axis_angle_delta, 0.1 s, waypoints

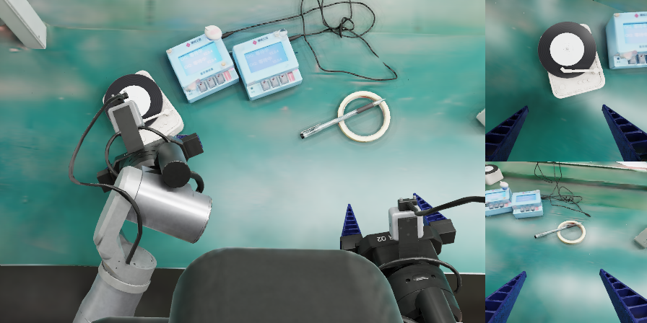R 246 -218 141, 80 13 -58, 17 -98 2, 103. L 339 164 90, 47 20 -86, 40 -92 0, 103. Camera 131 3 1152, 18 0 -98, 1 -100 0

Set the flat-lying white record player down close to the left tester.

left position: 0.6 -1.7 -0.4; rotation: -0.02 0.06 1.00 5.4
